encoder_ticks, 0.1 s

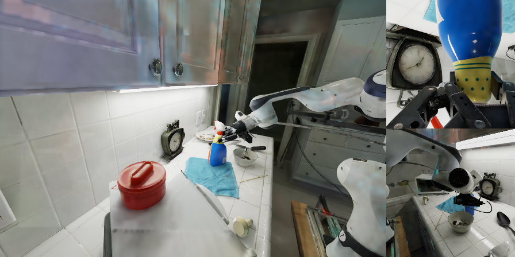R joints 70 -42 -99 -125 34 144 -104, 586 -219 170, 67 58 -46, -66 75 -1, 47. Camera 379 541 504, 42 -85 -34, -89 -45 4
2843,1568,919,626,2432,3684,869,47

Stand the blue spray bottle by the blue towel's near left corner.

2845,1567,920,625,2440,3699,875,6
